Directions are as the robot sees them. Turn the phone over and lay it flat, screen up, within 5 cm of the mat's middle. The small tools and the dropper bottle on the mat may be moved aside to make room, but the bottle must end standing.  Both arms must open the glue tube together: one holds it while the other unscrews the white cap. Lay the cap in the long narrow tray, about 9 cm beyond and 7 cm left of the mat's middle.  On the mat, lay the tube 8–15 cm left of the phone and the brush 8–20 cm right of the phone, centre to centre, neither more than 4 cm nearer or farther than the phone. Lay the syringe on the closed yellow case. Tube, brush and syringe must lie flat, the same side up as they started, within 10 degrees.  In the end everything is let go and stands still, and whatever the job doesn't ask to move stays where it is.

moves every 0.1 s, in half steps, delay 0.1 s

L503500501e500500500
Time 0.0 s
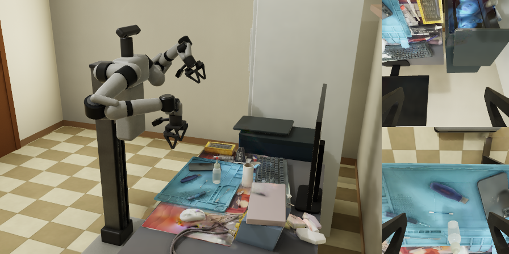C520 R484670651502600502533497594089e406614614 L515620752554582481535499594089e448617820

L508498504498498501500e502502499
L516496509494494502500e502504499
L524494515492490501500e504506499
L533494520488486502500e506510498
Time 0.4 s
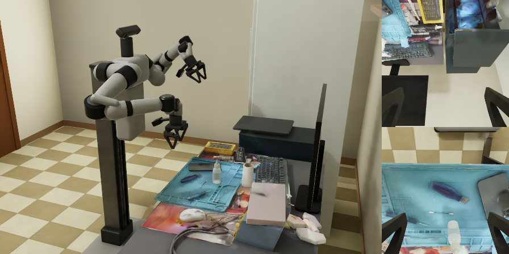C520 R484670651502600502533497594089e406614614 L517620754554582481532501595090e449617819

L540494522484484504500e508512497
L547492525482482504500e509512497
L551494529481480505500e513514495
L556498531479478506500e515518495
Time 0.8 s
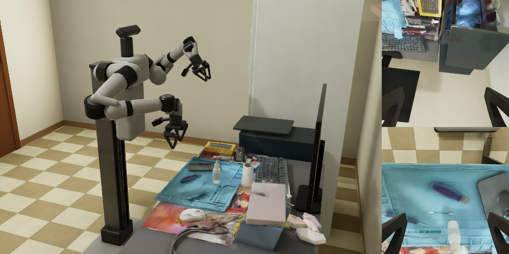C520 R484670651502600502533497594089e406614614 L525620759553582478521513597090e451620819

L558502532476478509500e516518492
L560506531476478509500e520518491
L565512532474476511500e522520490
L565520528474478511500e525522487
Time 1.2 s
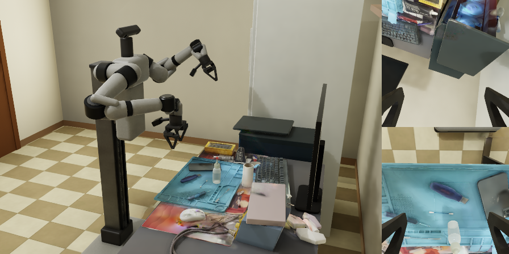C520 R484670651502600502533497594089e406614614 L537623765549582472505530595090e454624817

L566526523475478513500e529522485
L562534514474480516500e530522483
L563542505474480518500e533522480
L562548495476482517500e536522476
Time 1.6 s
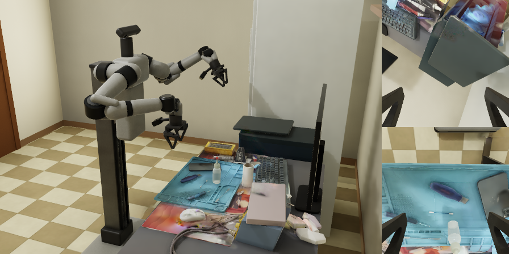C520 R484670651502600502533497594089e406614614 L550633768543583464487545588089e460628814

L559554481479486518500e539520473
L554558468481488519500e543516472
L547562453484490521500e544514469
L542564440487494522500e545510465
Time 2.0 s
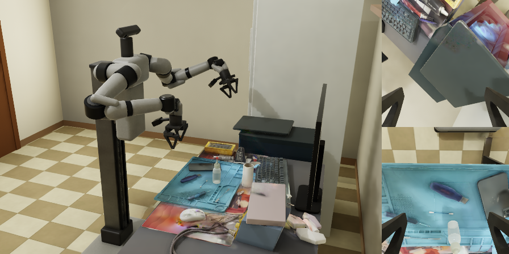C520 R484670651502600502533497594089e406614614 L560647762532584457472552580089e468632808

L534568428491498522500e548508462
L528564418495500521500e549504459
L518560408498504518500e548500457
L510560403502506516500e546496458
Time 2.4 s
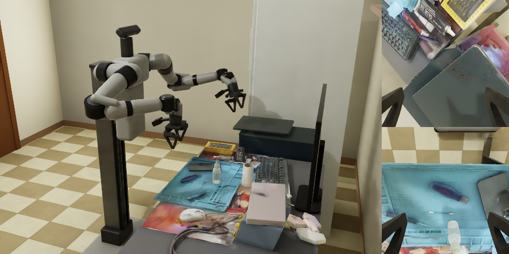C520 R484670651502600502533497594089e406614614 L564664745517587454464549579089e477633800

L500558400505508515500e546492456
L492554401509512514500e543488455
L485548405512514510500e543484455
L481546411513514508500e539482456
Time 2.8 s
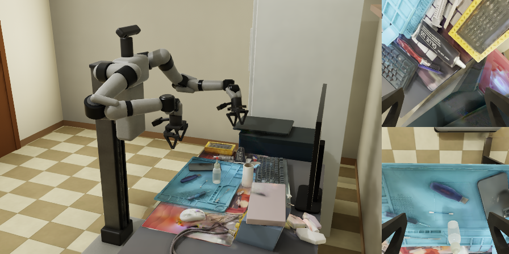C520 R484670651502600502533497594089e406614614 L560678725502591459466539586089e486631792

L477544419517514505500e536480457
L474542428520516501500e534478458
L473536437519518500500e530478459
L477532449520516497500e526476461
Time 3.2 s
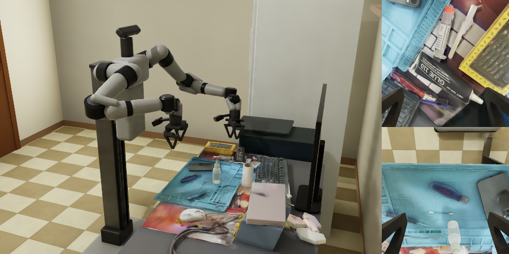C520 R484670651502600502533497594089e406614614 L552689711494596472477526594089e492628783

L479530461521514494500e524476466
L480526467519516493500e520476467
L486522478518514491500e517478470
L492520484517512489500e514478474
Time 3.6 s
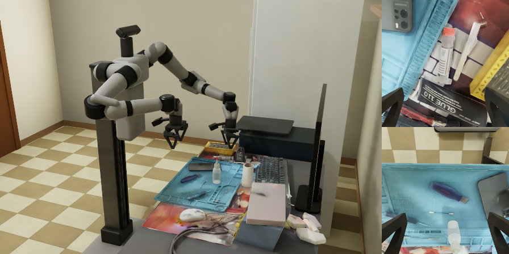C520 R484670651502600502533497594089e406614614 L547696704494599488489512599089e496623777

L493516488516510490500e513480476
L497512492512510493500e510484480
L501508496511508494500e509486484
L503504497508506493500e507490489
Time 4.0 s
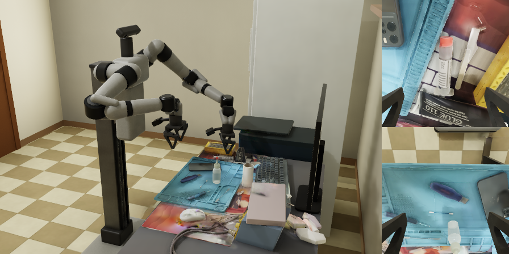C520 R484670651502600502533497594089e406614614 L545700703498600498496502600089e498621773

L501502496502504495500e502494495
L506498498e501496497
L506498500
L504498501
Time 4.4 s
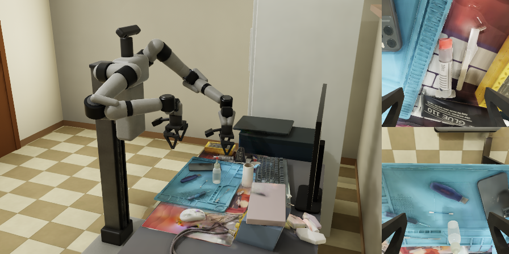C520 R484670651502600502533497594089e406614614 L544700702499600499499501600089e499620772

L505500502
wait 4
R502500506504502501500e500500500
R506498521514508503500e504498501
R510494545528518507500e508496499
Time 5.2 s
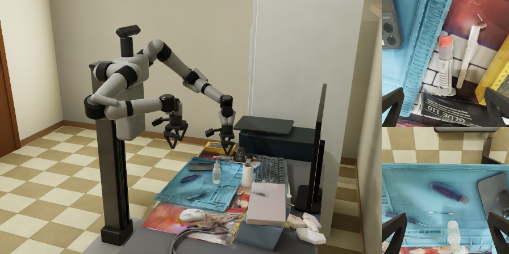C520 R483670653501600506535494594089e407614614 L545700702500600499499501600089e499619772

R521484565541526507500e513494500
R532474576550534510500e515492499
R544468580558544513500e519490500
R557462577559552515500e522488501
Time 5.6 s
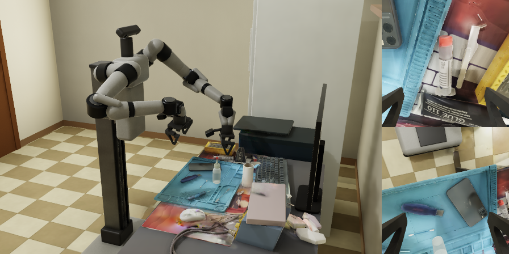C520 R488667668498592540557468575089e410612614 L545700702500600499498501600089e499619772

R571462566557560518500e523484500
R579470548554566521500e526482501
R584486527547572525500e527480503
R582506504538576529500e527478503
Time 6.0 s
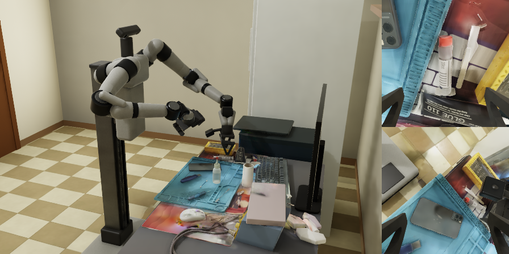C520 R503662680512570571588460524089e414609614 L545700702500600499498501600089e499619772

R573530484526576531500e527476503
R557554463513576536500e525474506
R534574445501572538500e525474506
R510586433490566538500e524472506
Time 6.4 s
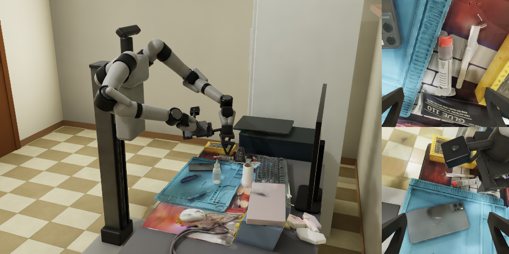C520 R513674674533567566594485468089e419605615 L545700702500600499498501600089e499619772

R487592422481560537500e521472505
R466586417474552535500e517474507
R453574417472542534500e515476505
R449560423472534529500e513478506
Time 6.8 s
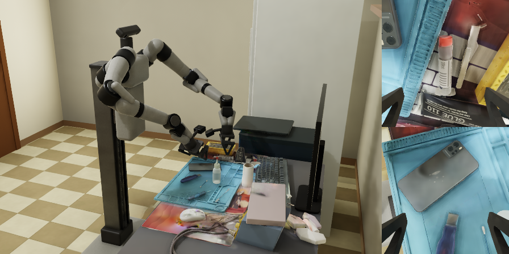C520 R505693657533585540576501436089e422600616 L545700702500600499498501600089e499619772

R453544434474526522500e510482505
R463528450481518518500e508486504
R478514470489510510500e505492502
R495502487494504502500e503496501
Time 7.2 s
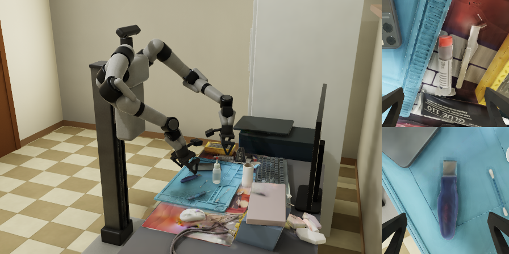C520 R497700647526594524567501425089e423597617 L545700702500600499498501600089e499619772

hold
hold
hold
hold
R501508504500502500460 L498510501501500502460
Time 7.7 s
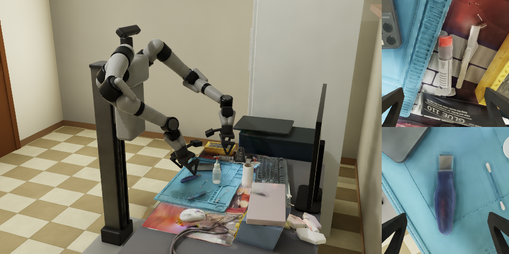C520 R497700646526594523566500425089e424597617 L545700702500600499498501600089e499619772

R502516506500502500460 L498518501501500502460
R499522504501504502469 L496520499500500500460
R497522503501504502490 L494516494498502501475
R499520503 L492518495498502501490
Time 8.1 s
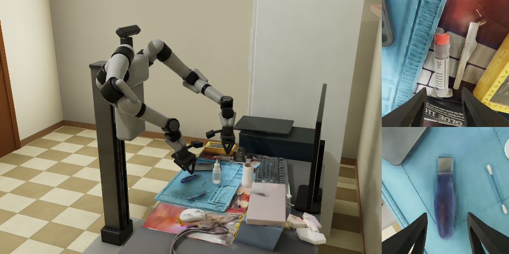C520 R497703647526594523565500424043e425599617 L546703704501600500497500600030e499620771

R501516504 L492518495
R503516503 L492516496
R504514501 L495516498
R504512501 L494514496
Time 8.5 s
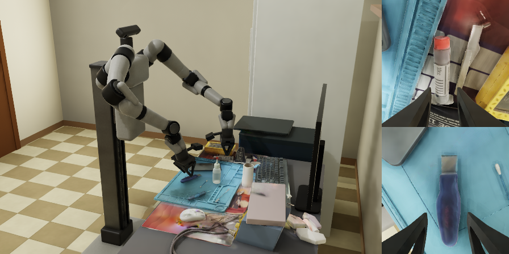C520 R497706648525594523565501424043e426601617 L546706704501600500497500600028e498622770

R506510500 L492514495
R506510500 L492510495
R506510498 L492512496
R504510499 L492512496
